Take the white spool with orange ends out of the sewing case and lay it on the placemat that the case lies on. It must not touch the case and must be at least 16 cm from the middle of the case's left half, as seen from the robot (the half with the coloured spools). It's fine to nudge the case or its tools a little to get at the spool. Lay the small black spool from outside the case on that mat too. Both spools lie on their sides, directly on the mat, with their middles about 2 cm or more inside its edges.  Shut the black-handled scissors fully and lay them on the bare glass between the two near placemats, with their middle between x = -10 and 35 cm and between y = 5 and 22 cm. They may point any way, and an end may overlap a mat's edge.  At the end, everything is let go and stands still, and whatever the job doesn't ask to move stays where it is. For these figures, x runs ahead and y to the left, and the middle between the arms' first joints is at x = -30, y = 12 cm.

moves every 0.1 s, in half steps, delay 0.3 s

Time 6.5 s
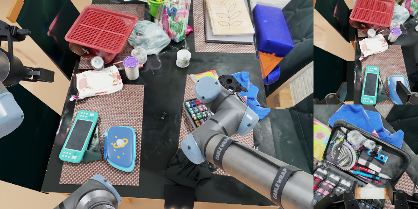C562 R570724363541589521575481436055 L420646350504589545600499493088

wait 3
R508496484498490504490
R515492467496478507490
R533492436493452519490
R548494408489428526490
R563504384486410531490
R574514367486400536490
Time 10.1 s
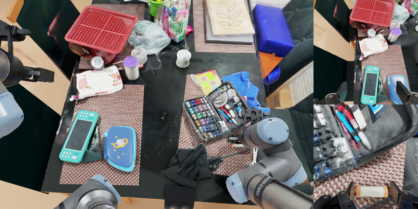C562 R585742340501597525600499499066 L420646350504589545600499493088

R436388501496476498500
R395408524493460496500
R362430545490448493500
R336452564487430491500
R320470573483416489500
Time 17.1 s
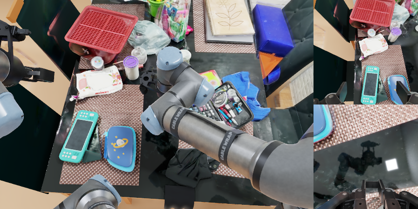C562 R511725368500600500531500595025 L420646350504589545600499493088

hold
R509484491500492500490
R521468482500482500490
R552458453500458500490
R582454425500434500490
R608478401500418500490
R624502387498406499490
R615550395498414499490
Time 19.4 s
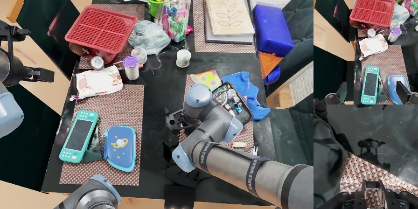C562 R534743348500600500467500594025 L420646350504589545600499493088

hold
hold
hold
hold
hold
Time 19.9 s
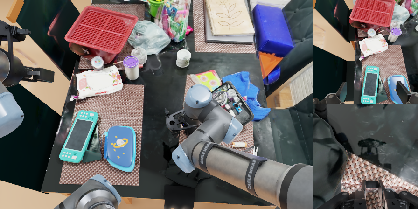C562 R534744347501600500467500594025 L420646350504589545600499493088

R500498500499500502520
R500498500499500502520
R500498500500500500520
R500498500502500501520
R499478502502500501516
R499460502
R506424497500510500500
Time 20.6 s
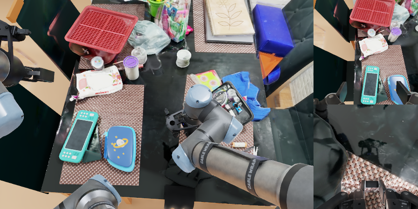C562 R534744347500600500467500594044 L420646350504589545600499493088

R510392494500522500500
R541384474499548502500
R570384456499570502500
R601410435499600502500
R625436421499624502500
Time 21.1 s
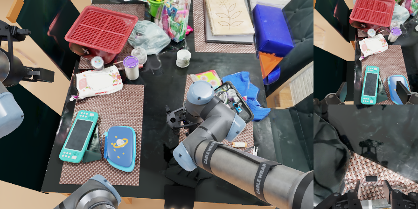C562 R535734347500600500472500596045 L420646350504589545600499493088

R630464414497640501500
R630480414496650503500
R627490417496656503500
R621496419496658503500
R623498420496660503500
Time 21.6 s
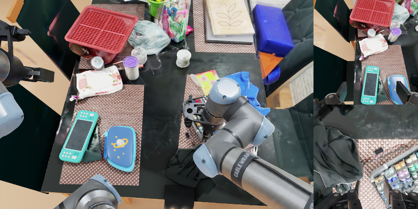C562 R551723337499600500529501596045 L420646350504589545600499493088

R623500420496660503500
R634500412497658501500
R645500404497656501500
R645500404499634502500
R641500407499614502500
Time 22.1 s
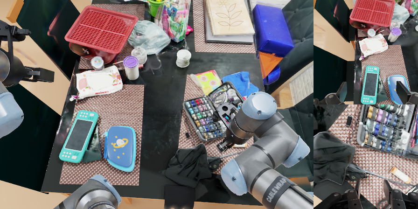C562 R569722325497600500590503543045 L420646350504589545600499493088

R618500421499584502500
R597502435499562502500
R563502456499540502500
R539502473500524500500
R522502484500512500500
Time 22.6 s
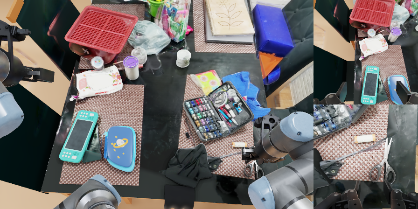C562 R590722312496600501599504483045 L420646350504589545600499493088

R511502492
R505502496
R504502497
hold
hold
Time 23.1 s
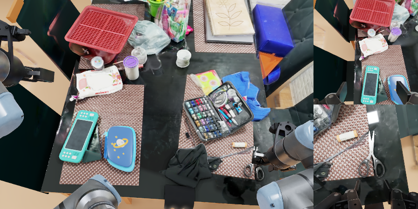C562 R594722309496600502596504474045 L420646350504589545600499493088

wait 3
R499520502498500499540
R499540502498500499540
R499570502498502499540
R499592502500504500540
R499606502500504500530
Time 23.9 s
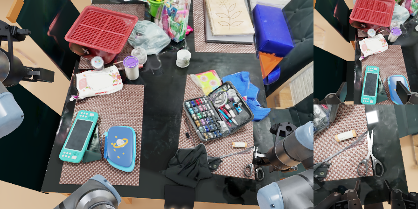C562 R595723308496600501596504473045 L420646350504589545600499493088

R497612501500504500515
R497598501
R498582499
R498564499
R498552499
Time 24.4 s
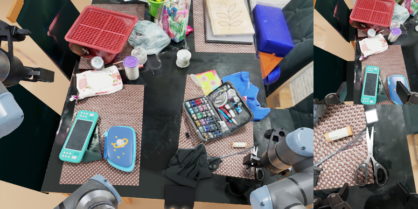C562 R594737309497600501596504472087 L420646350504589545600499493088

R498536499
R498522499
R499512502
R499506502
hold
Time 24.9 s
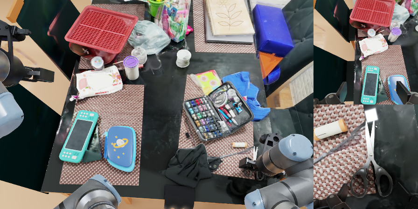C562 R594746309497600501596503471087 L420646350504589545600499493088

hold
hold
hold
hold
hold
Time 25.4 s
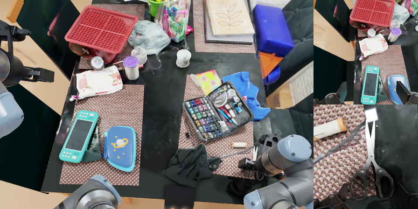C562 R594746309497600501596503471087 L420646350504589545600499493088

R500498500500500500460
R500498500500500500460
R500498500500500500460
hold
R500498500500500500460
R500498500500500500460
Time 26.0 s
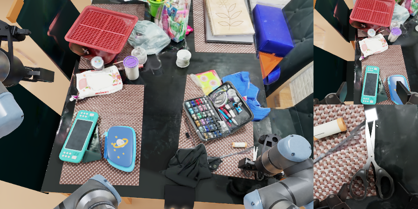C562 R594746309497600501596503471075 L420646350504589545600499493088

R499498502500500500460
R499498502500500500460
R500486500
R500472500
R500444500
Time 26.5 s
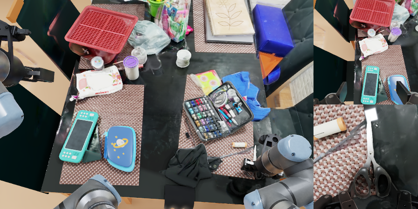C562 R594746309497600501596503471065 L420646350504589545600499493088

R502418501
R495404502
R488398505
R481412506
R477430509
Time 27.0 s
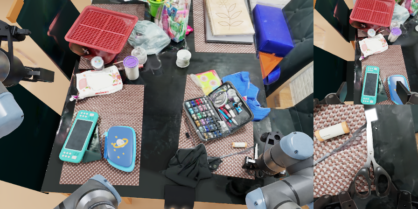C562 R594739309497600501596503471065 L420646350504589545600499493088

R481454506
R487472504
R492486503
R496494503
hold
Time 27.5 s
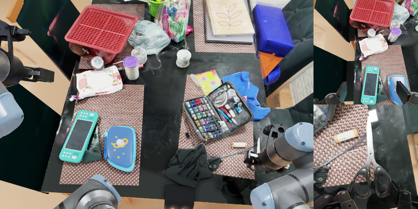C562 R592728310497600501596503471065 L420646350504589545600499493088

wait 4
R483490507
R465478516
R422474534
R385474548
R350480564
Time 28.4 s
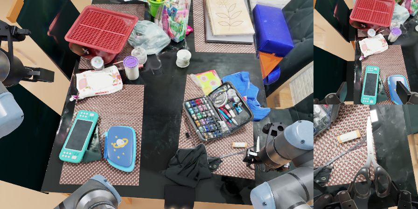C562 R590726311497600501596503471065 L420646350504589545600499493088

R324488573499500497490
R309492581
R301496584
R296500584
R294500584499500497490
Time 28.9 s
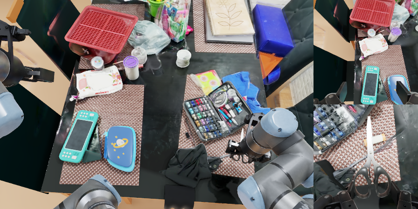C562 R571723320497600501596503471065 L420646350504589545600499493088

R294502584
R293502586
R296506585
R296510585499500497490
R316538576
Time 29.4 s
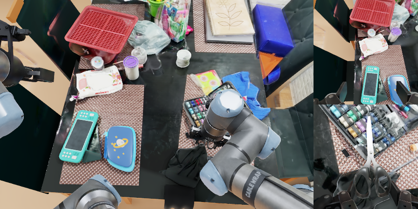C562 R540723333499600500596501471065 L420646350504589545600499493088

R336562568
R379594550
R416616535
R450614522
R474602511
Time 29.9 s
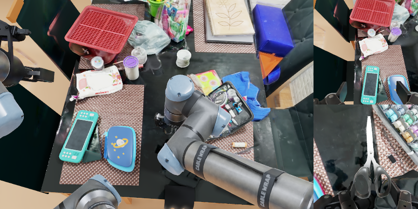C562 R513728344500600500596500471065 L420646350504589545600499493088

R488582505
R497566501
R501544498
R501526498
R501514498
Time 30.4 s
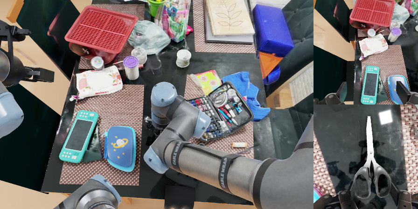C562 R506743347500600500596500471065 L420646350504589545600499493088

R501508498
R501504498
R504502497
R504502497
hold
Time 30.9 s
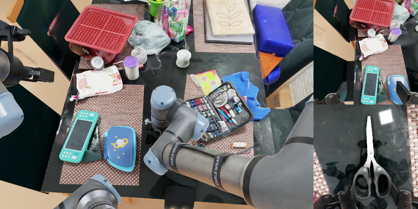C562 R506746347500600500596500471065 L420646350504589545600499493088

hold
hold
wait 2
R497498501500500500523
R497498501500500500523
R497496501500500500523
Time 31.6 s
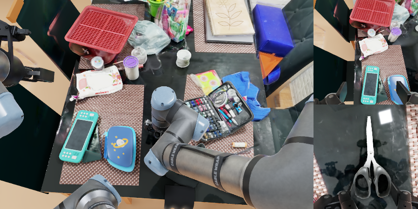C562 R507746347500600500596500471065 L420646350504589545600499493088

R497496501500500500523
R497478501500500500521
R499462502500500500505
R500420500
R500384500
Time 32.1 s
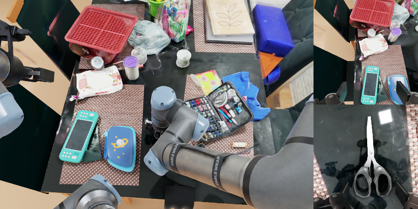C562 R507746347500600500596500471087 L420646350504589545600499493088

R500360500
R500348500
R502368501
R503390499
R503426499
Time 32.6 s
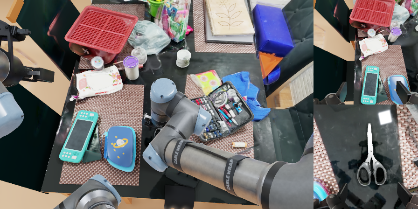C562 R506731347500600500596500471087 L420646350504589545600499493088

R503454499
R502476501
R500488500
R500496500
hold
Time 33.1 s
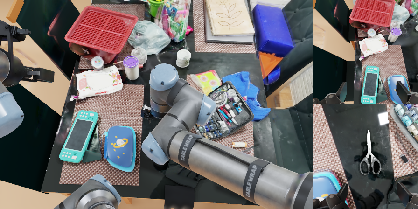C562 R506718347500600500596500471087 L420646350504589545600499493088

hold
hold
hold
hold
hold
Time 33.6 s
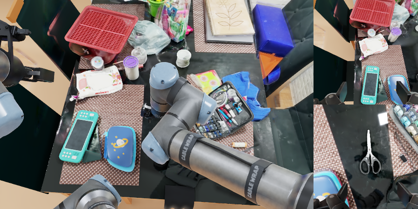C562 R506717347500600500596500471087 L420646350504589545600499493088

hold
hold
hold
hold
hold
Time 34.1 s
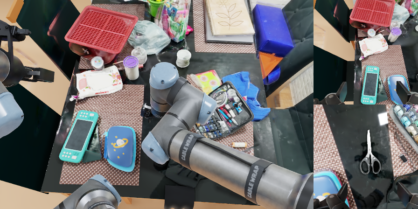C562 R506717347500600500596500471087 L420646350504589545600499493088

hold
hold
hold
hold
hold
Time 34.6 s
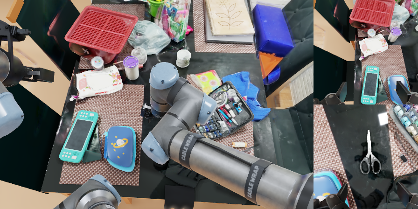C562 R506717347500600500596500471087 L420646350504589545600499493088

done
